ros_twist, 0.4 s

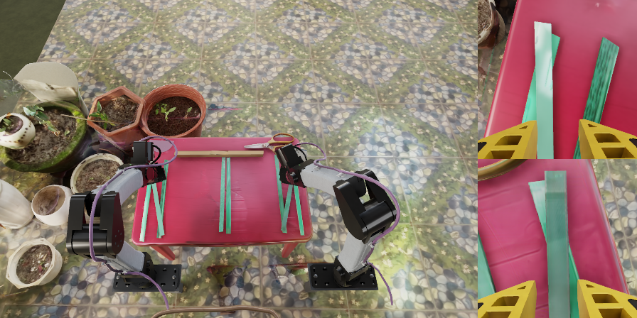R 355 -184 15, 42 -11 -90, -24 -97 1, 25. L 351 330 43, 41 12 -90, 27 -96 0, 25. Camera -92 9 995, 47 1 -88, -1 -100 -1

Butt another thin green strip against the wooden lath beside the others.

right_twist: {linear: {x: -0.001, y: 0.000, z: -0.001}, angular: {x: 0.00, y: 0.00, z: 0.00}}
right_gripper: {position: 0.025}
left_twist: {linear: {x: -0.001, y: 0.022, z: -0.021}, angular: {x: -0.01, y: -0.01, z: 0.03}}
left_gripper: {position: 0.025}
